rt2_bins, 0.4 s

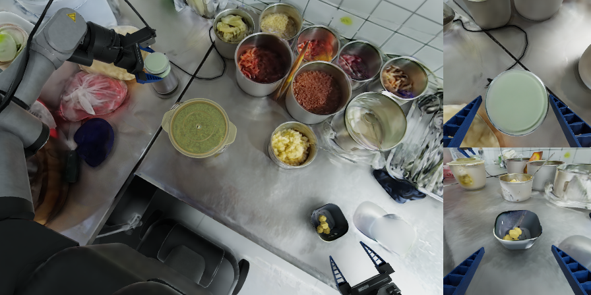R 279 -396 68, 57 74 -36, 79 -61 0, 100. L 505 414 127, 45 -41 -79, -68 -73 -1, 100. Camera 223 4 839, 20 11 -97, 49 -87 0

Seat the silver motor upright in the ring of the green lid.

0 128 128 128 128 128 128 0 128 128 128 128 128 128 1
